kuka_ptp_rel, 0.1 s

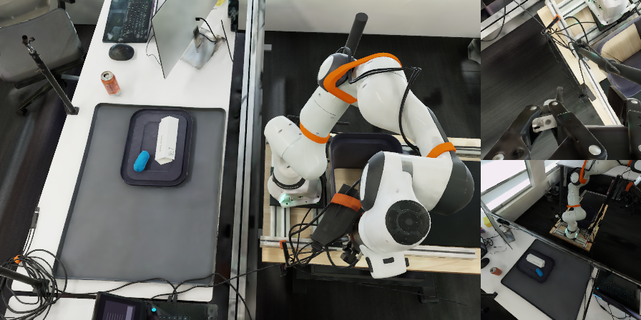R joints 40 -33 42 -100 23 65 -66, 356 118 556, -17 3 -98, -86 49 16, 58. Camera 609 -148 1454, -45 -3 -89, -7 100 0

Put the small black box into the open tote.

PTP_REL {A1 0.47, A2 0.31, A3 3.38, A4 0.04, A5 -0.21, A6 2.03, A7 0.52}
